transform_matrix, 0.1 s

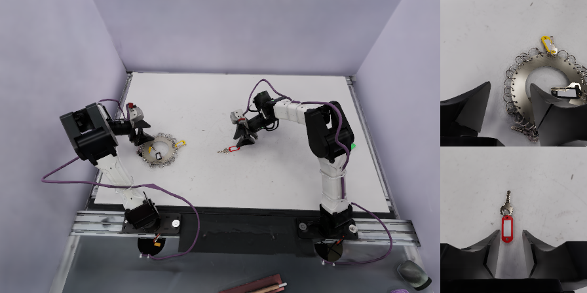R 335 6 47, -25 81 -53, 95 30 0, 36. L 366 371 62, 41 -80 -43, -90 -44 -4, 65. Camera -186 41 880, 51 3 -86, 3 -100 -2
right matrix: -0.160 0.954 -0.254 0.335 0.509 0.300 0.807 0.006 0.846 0.000 -0.534 0.047; gripper: 0.036
left matrix: 0.155 -0.899 0.410 0.366 -0.406 -0.436 -0.803 0.371 0.901 -0.042 -0.432 0.062; gripper: 0.065

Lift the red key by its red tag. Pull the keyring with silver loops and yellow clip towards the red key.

right matrix: -0.145 0.948 -0.282 0.326 0.487 0.316 0.814 0.009 0.861 -0.019 -0.507 0.046
left matrix: 0.187 -0.896 0.403 0.358 -0.363 -0.444 -0.819 0.367 0.913 0.006 -0.408 0.063; gripper: 0.064
